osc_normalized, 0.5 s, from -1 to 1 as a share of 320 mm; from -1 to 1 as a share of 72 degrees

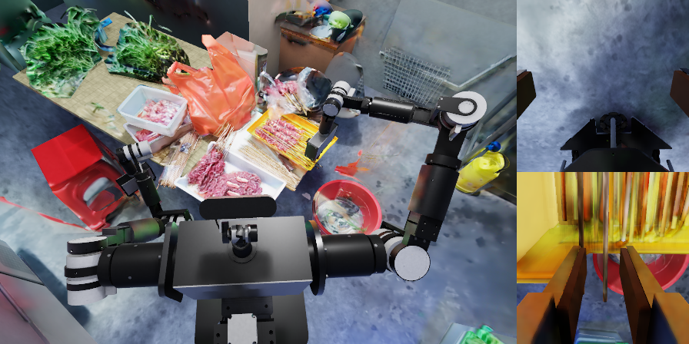R 428 -295 108, 0 0 -100, 74 -67 0, 18. L 408 471 -104, -7 2 -100, 66 -75 -6, 74. Camera -184 -32 1048, 51 -2 -86, -5 -100 0

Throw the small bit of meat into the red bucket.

[-0.045, 0.073, 0.152, 0.019, -0.017, 0.008, 0.19, 0.000, 0.000, 0.000, 0.000, 0.000, 0.000, -1.00]
